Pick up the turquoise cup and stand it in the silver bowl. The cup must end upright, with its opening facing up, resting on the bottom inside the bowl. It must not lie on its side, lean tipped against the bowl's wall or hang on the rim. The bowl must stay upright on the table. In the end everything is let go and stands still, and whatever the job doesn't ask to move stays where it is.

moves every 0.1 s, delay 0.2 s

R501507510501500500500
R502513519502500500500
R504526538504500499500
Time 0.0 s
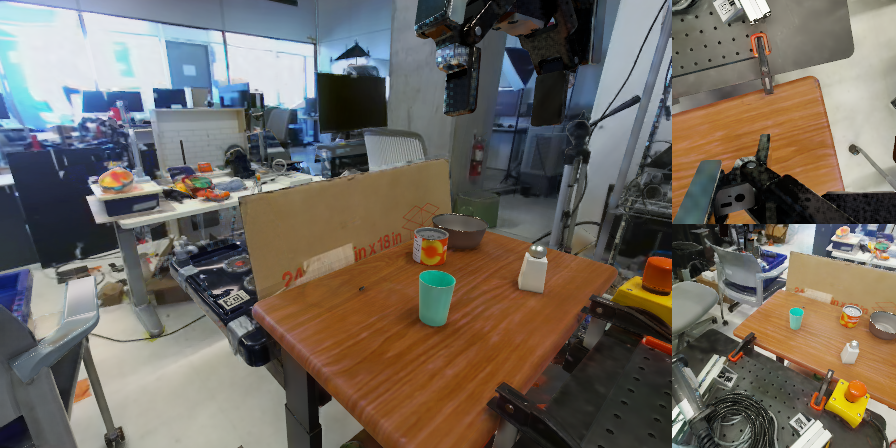C519 R533501308498598482410490456088e624391253

R507536554506499499500
R509548568507499499500
R509556576507498498500
R508562577508498498500
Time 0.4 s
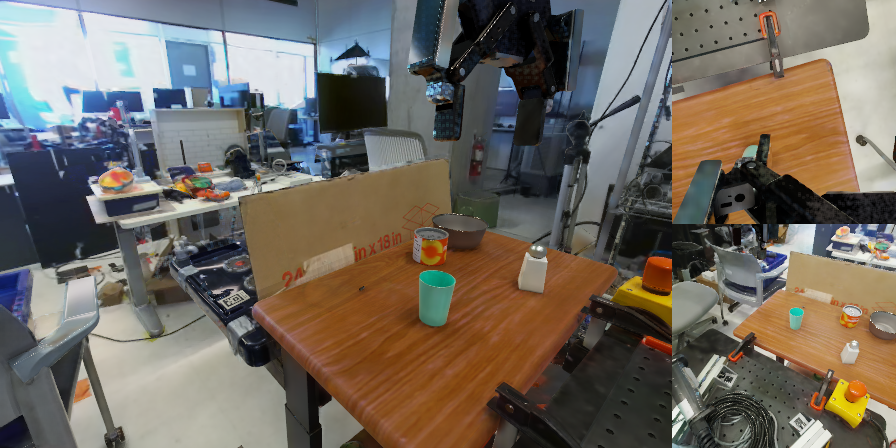C519 R535509319498599488410493457088e619392259

R506565575508498498500
R502564564507498499500
R499561554506498499500
R497550539504498499500
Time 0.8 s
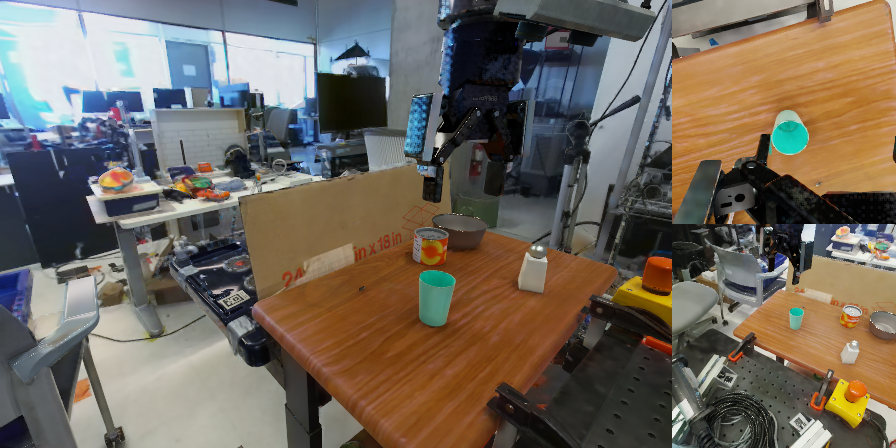C519 R539527340499600496410498457088e610394273

R496540527503498499500
R495523518
R495510513
R496501510
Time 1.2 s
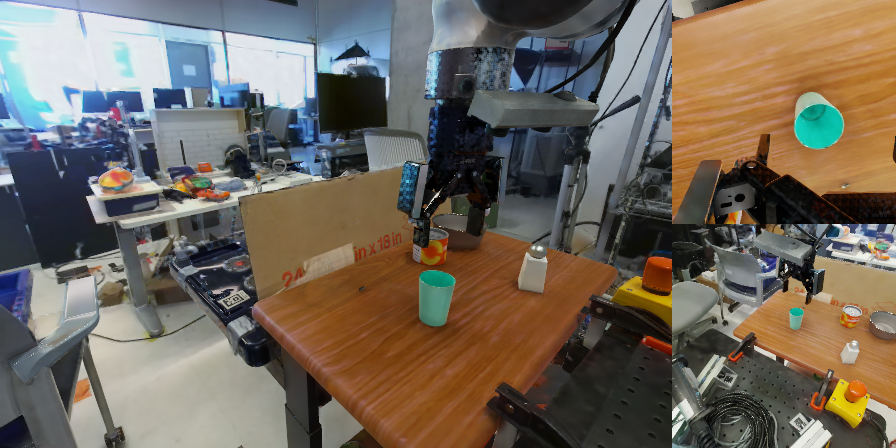C519 R539542347500600498411499455088e603399284

R498497509
R498497508
R499498507
R500499504
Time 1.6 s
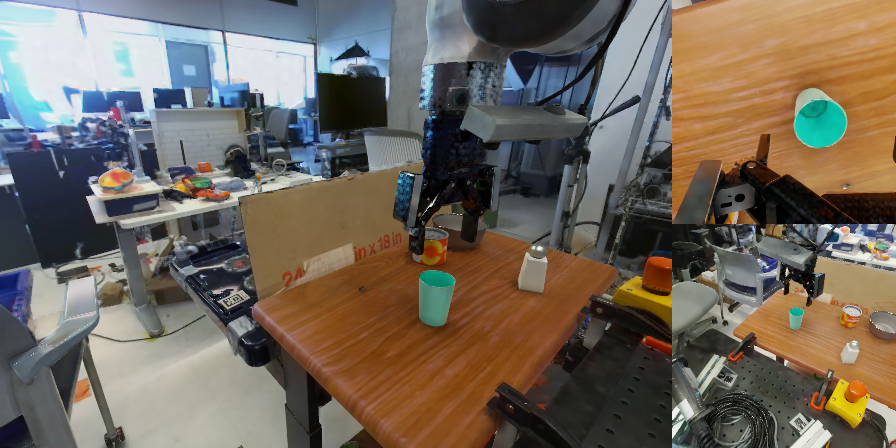C519 R538542349500600499411500454088e601400286

R501501502
hold
hold
hold
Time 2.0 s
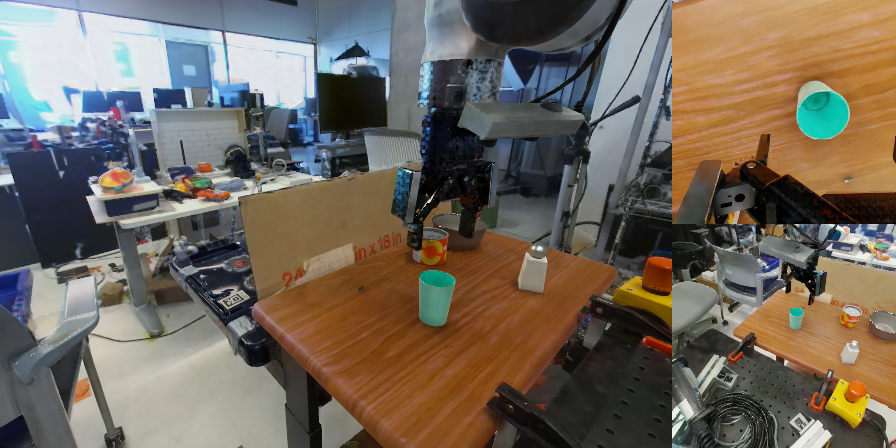C519 R539542350500600500411500455088e601400286

hold
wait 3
R498511500
R496522499
R496534499
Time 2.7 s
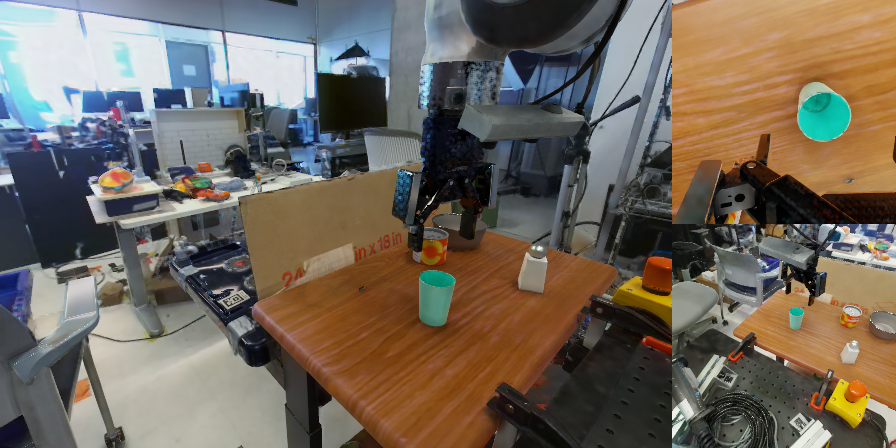C519 R539542350500600500411500455088e600401288

R496543498
R497542499
R497538500
R497528501
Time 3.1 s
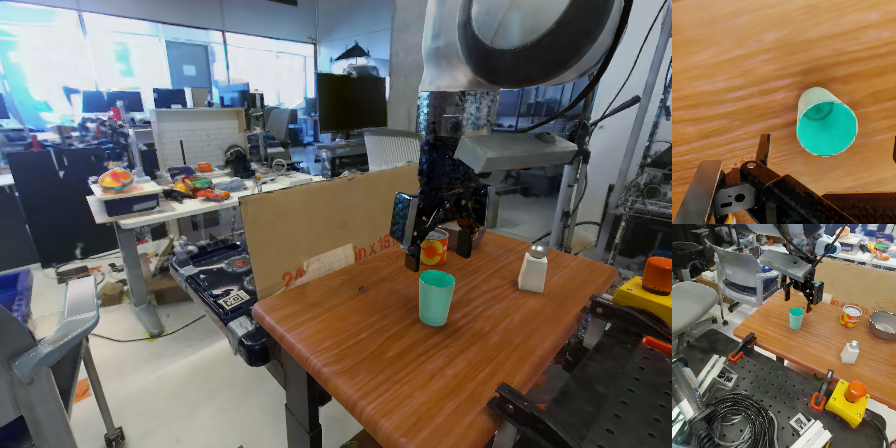C519 R538552349500600500411500455088e597404292

R496520501
R496512500
R497507500
R497503500
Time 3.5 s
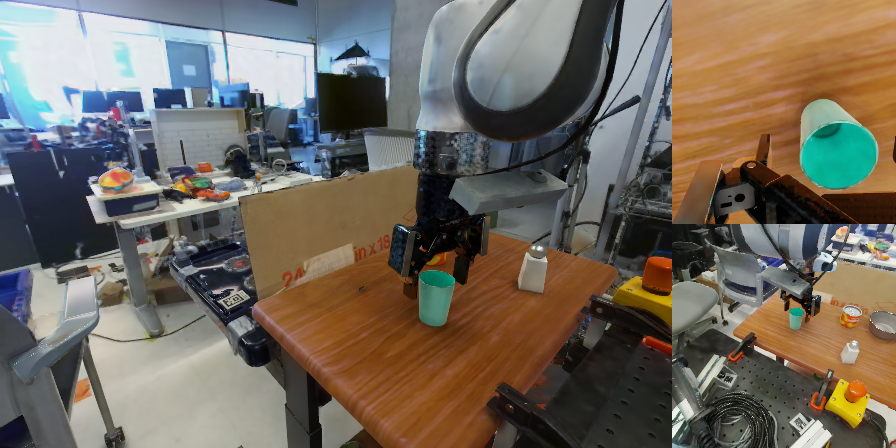C519 R538560349500600499411500455088e594408297

R498501500
R498500500501500500460
R499500499501500500460
R499500499500500500460
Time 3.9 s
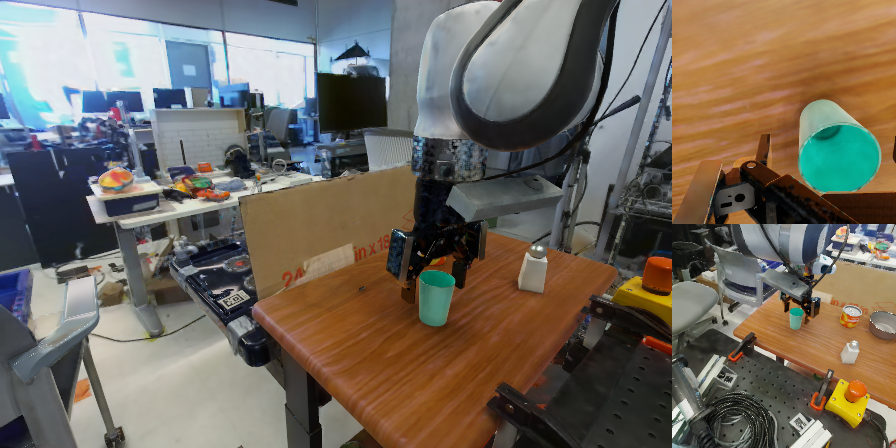C519 R538561350500600500411500455085e593409298

R499500498500500499460
R500500498500500499460
R500500499500500500460
R501500499500500500460
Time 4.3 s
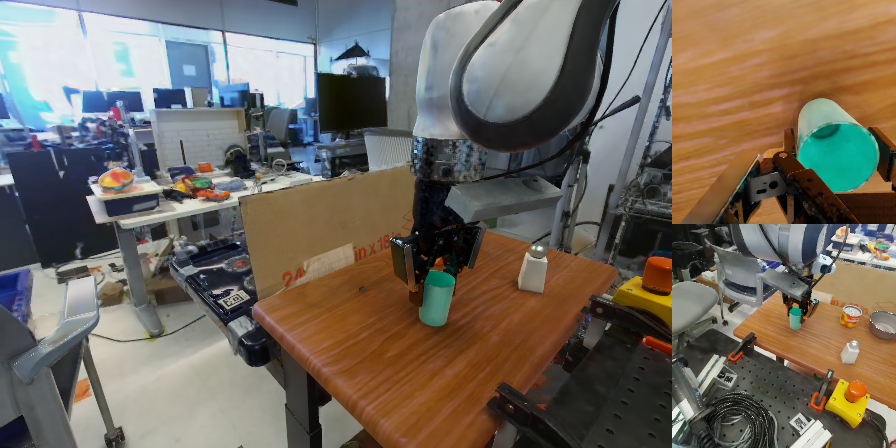C519 R537561350500600500411500455049e592409297

R501500499500500500460
R501500499500500500460
R501490500
R502479500
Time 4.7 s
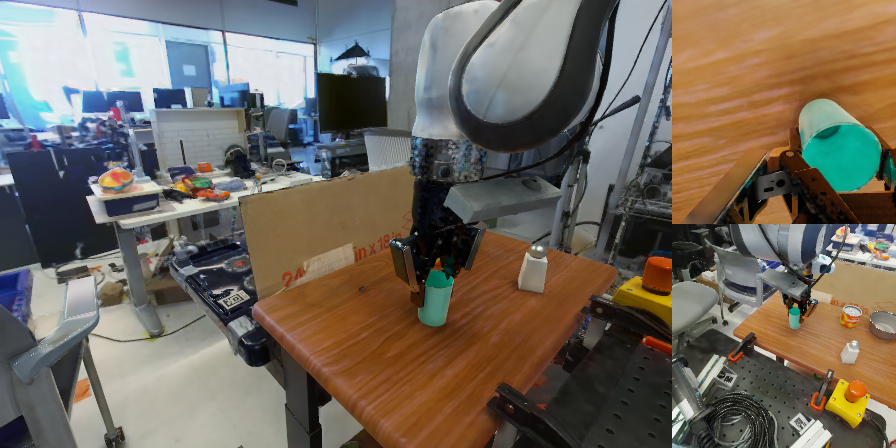C519 R537561350500600500411500455049e593408297

R505462506
R508445512
R519438528
R528437542
R536453556497499500490
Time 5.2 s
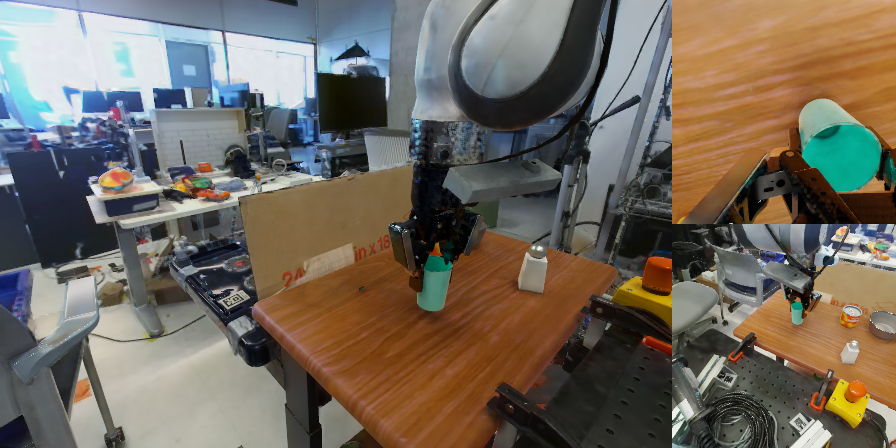C519 R538552354500600502410501456049e596406295

R540470564497498500490
R540485568496498500490
R538495569496498500490
R534501571496498501490
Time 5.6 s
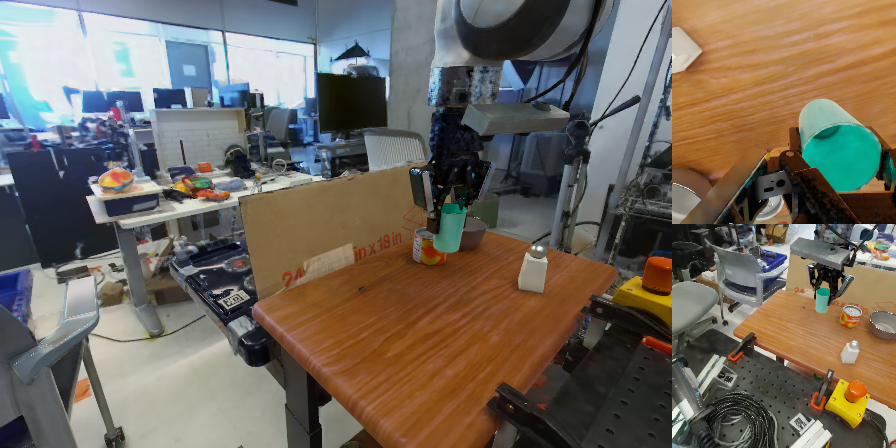C519 R550540373501600504410502457049e602403295

R531503573496497501490
R529504573495497501490
R528504573495497502490
R523505567496498502490
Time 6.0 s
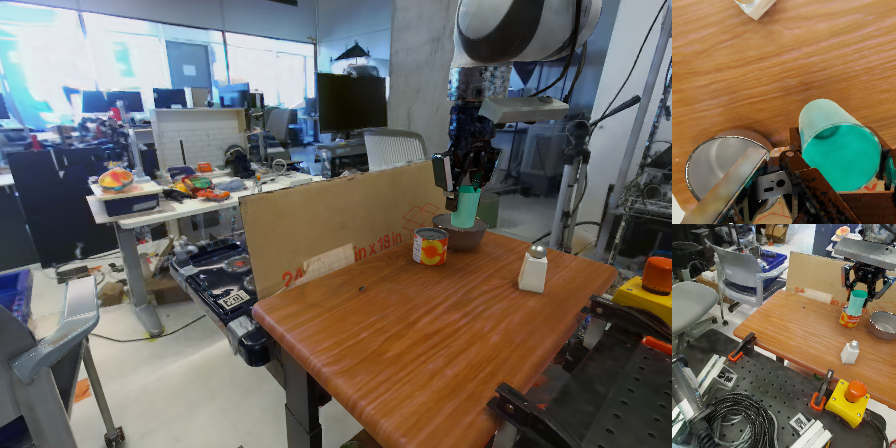C519 R563539394502600504410504457049e604408303

R519506560496498502490
R512508545496498502490
R506509533496497503490
R499507519496497503490
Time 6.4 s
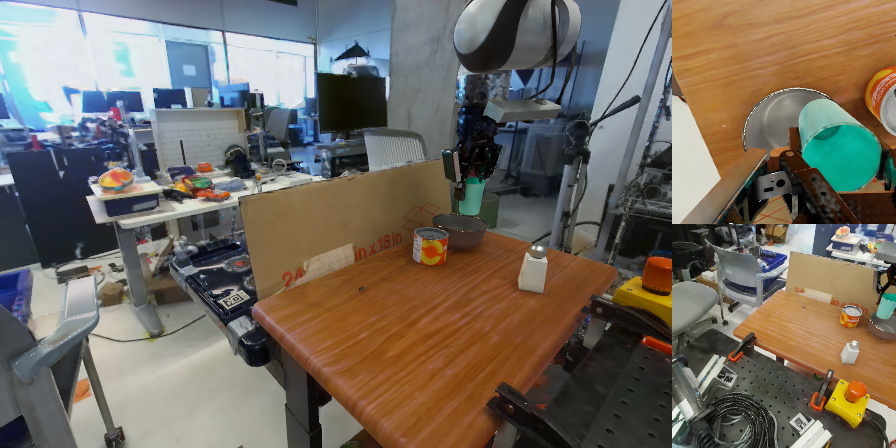C519 R572541413503600503410504457049e605415313

R496503509496497503490
R495500503496498503490
R495497500496498503490
R495497499496498503490
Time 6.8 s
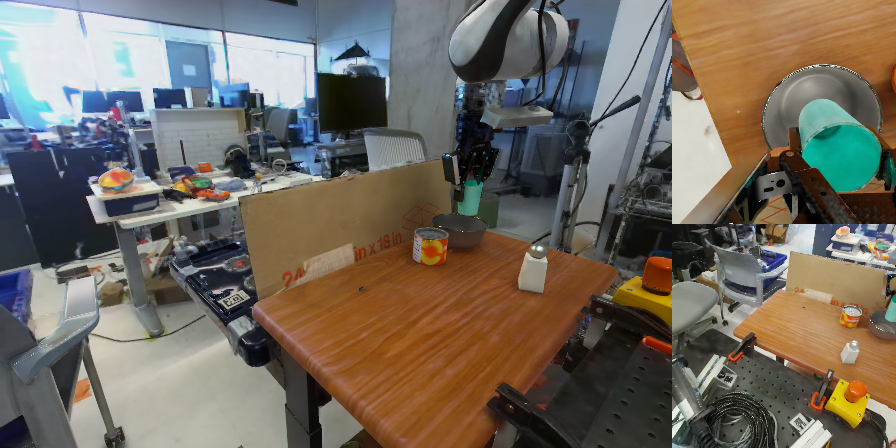C519 R573543418503600503410504457049e605420317

R496497498497498503490
R496498499497498503490
R498499499498499502490
hold
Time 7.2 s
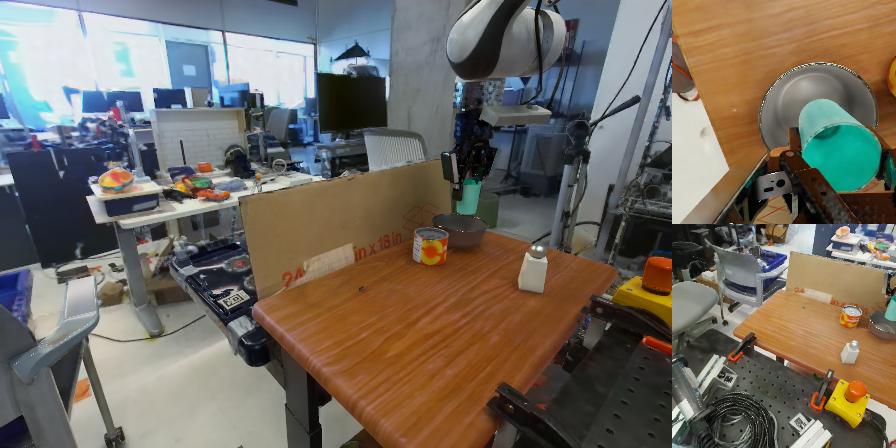C519 R572542418501600501410502456049e605420317

hold
hold
hold
hold
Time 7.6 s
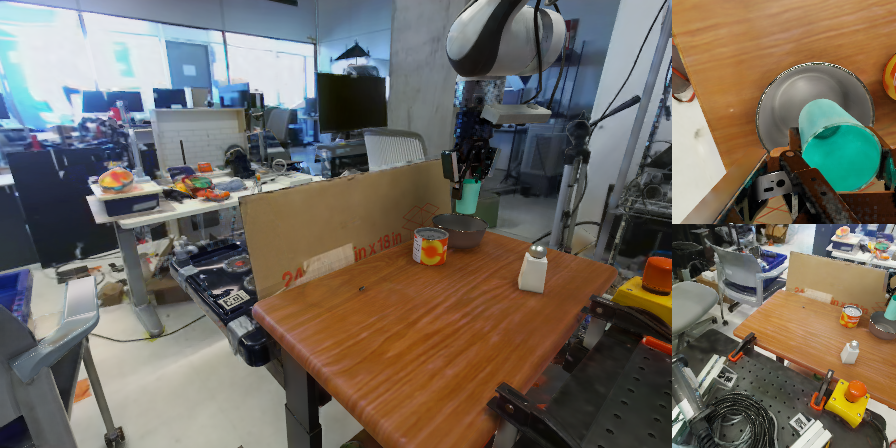C519 R572542418500600499411500455049e605421318

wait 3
R499512505
R497524510
R496536513
R495544516
R495542515
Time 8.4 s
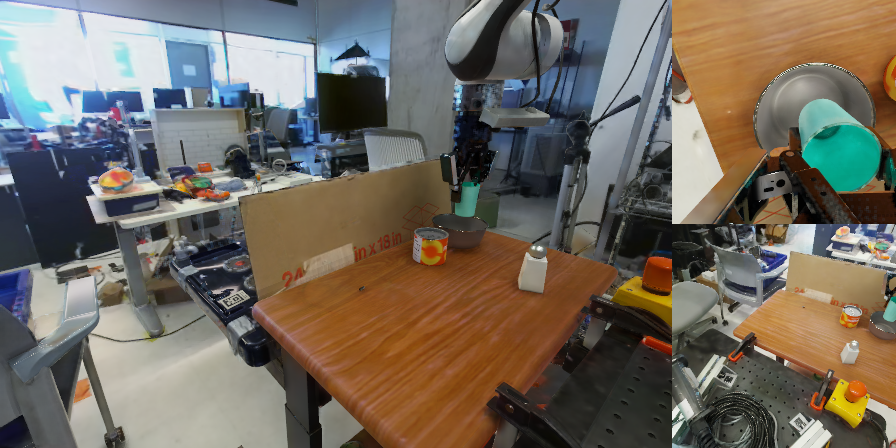C519 R571546418501600498411500455049e604423320

R496537513
R497527511503500501490
R497518509503500501490
R498511507503500501490
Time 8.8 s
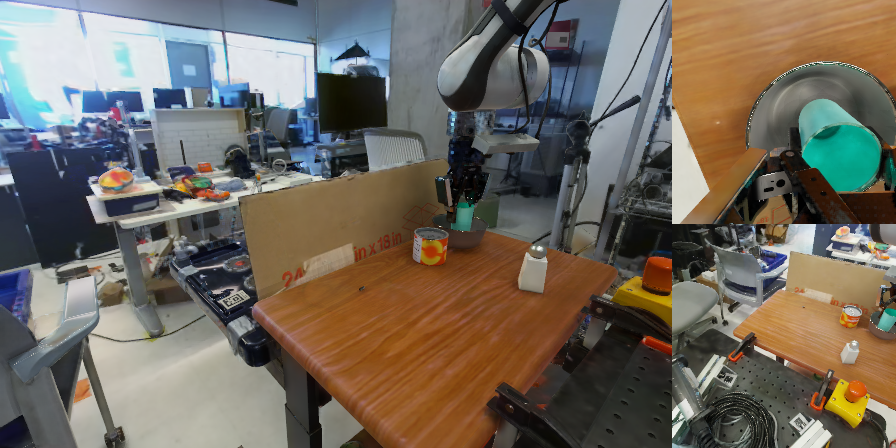C519 R571558419501600497411499455049e603430324

R498507505503500501490
R498505503503500501490
R499504502503500501490
R499503502503500501490
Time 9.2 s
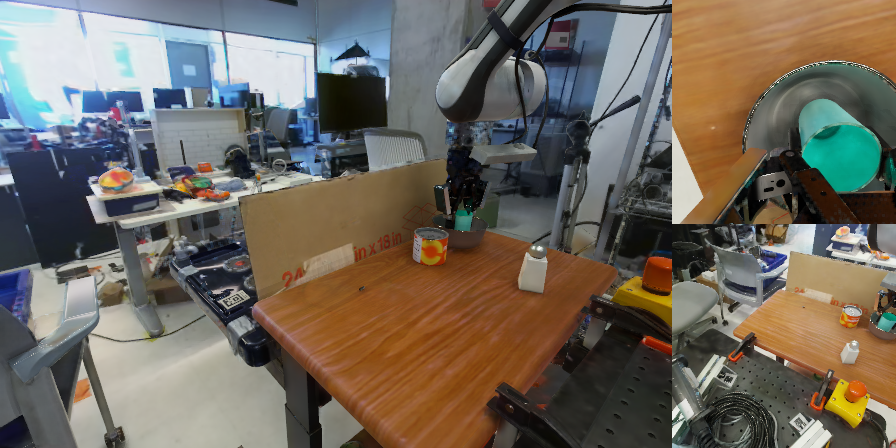C519 R571561420501600497411499455049e603432325

R499503502503500501490
R499503502503500501490
R499503502503500501490
R500503500
R500503499
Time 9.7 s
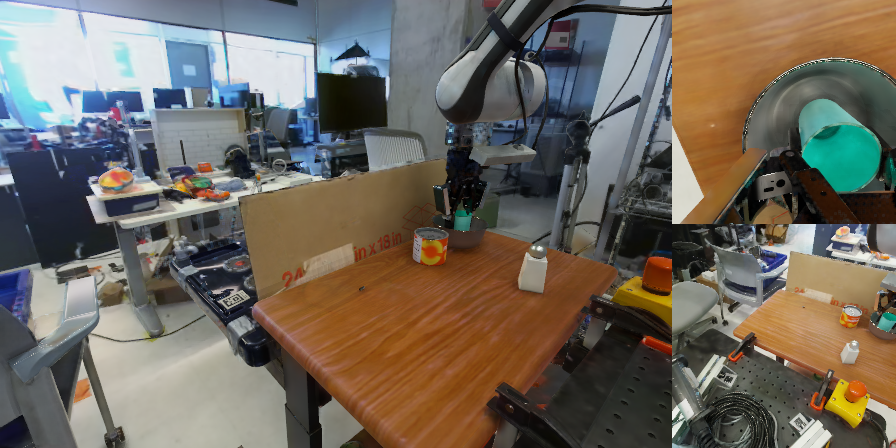C519 R571561421500600499411500455049e603432325

R501502497
R501502496
R501502496
R501502496
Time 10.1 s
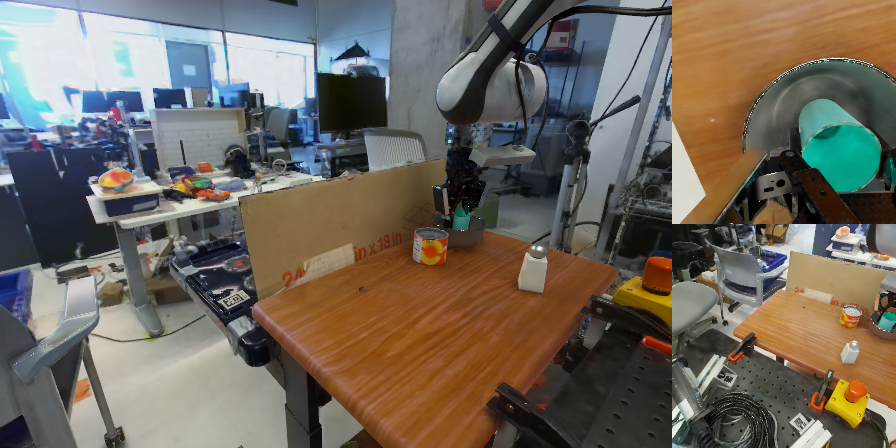C519 R570561421500600500411500455049e603432325

R501502496500500500519
R501501496500500500519
R501500496500500500519
R501498496500500500513
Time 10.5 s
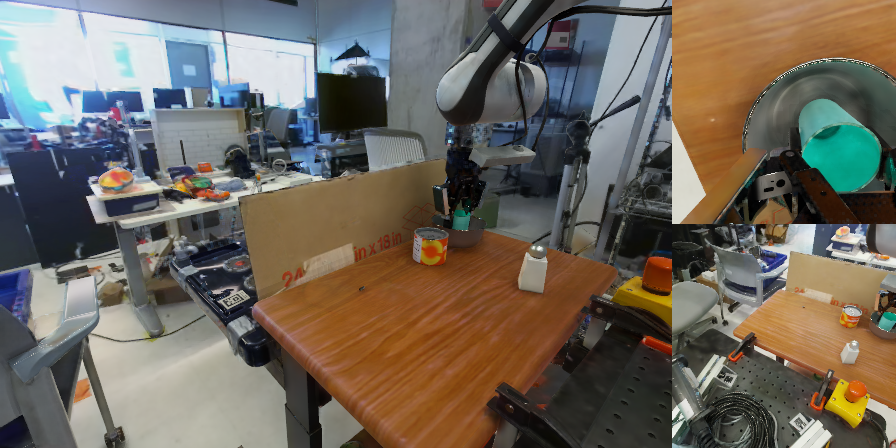C519 R570561421500600500411500455055e603432325

R500488499500500500508
R500479500
R500464500500500500514
R500451499500500500510
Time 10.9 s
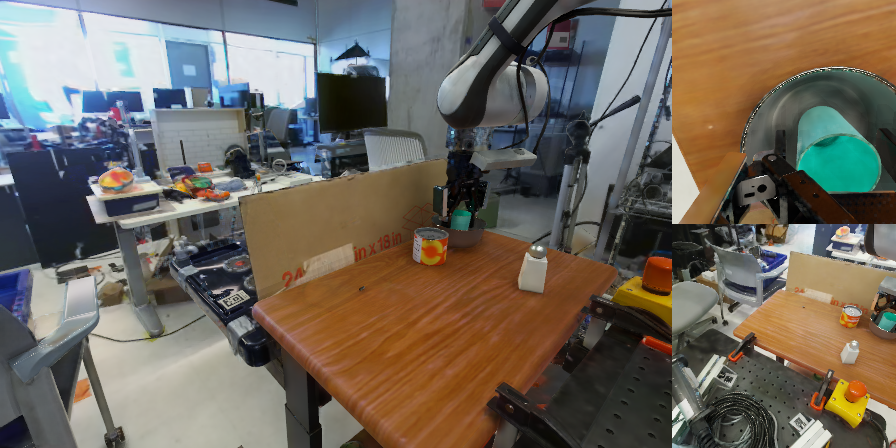C519 R571562421500600500411500455072e603431325

R501443496499500499513
R502440492498500499506
R503447490497500499500
R503456489497500499500
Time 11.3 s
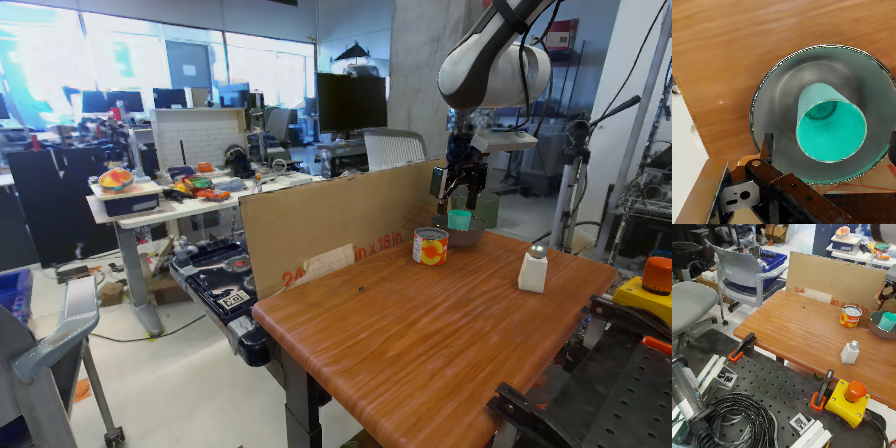C519 R570550423499600503411500455088e604427322

R504471488497500499500
R504482489497500498500
R503489489497500498500
R503492490497500498500
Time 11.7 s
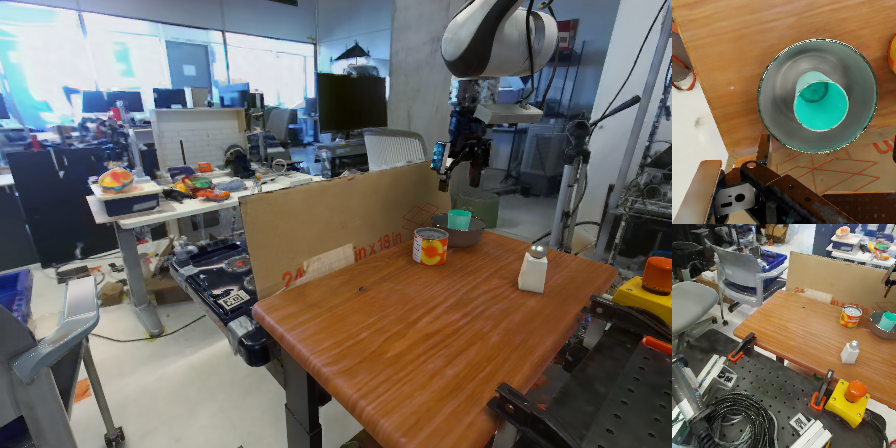C519 R570541423499600503411500455088e605423319

R503492491497500499500
R503491492497500499500
R502491493
R501492495
